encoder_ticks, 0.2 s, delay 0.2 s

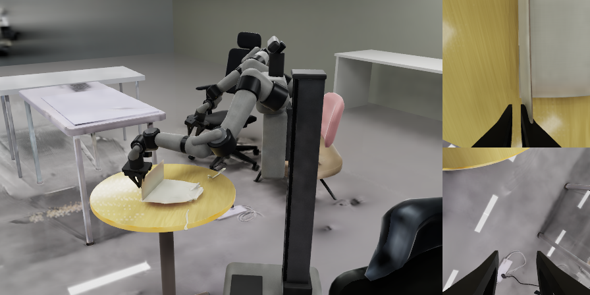R joints -27 96 -46 -133 16 36 -24, 418 -341 120, 35 0 -94, 88 -35 33, 36. L joints -30 41 -32 -97 -29 19 -85, 546 185 87, -4 -18 -98, -99 15 1, 8. Torso joints 583. Base. Camera 91 1713 815, 8 -94 -34, -100 -9 0
1740,3141,1520,538,2224,2458,1772,36,1702,2511,1680,942,1717,2262,1078,8,583,0,0,2048

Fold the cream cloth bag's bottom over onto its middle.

1740,3141,1520,538,2224,2458,1772,36,1609,2387,1608,1084,1621,2116,1062,4,583,0,0,2048
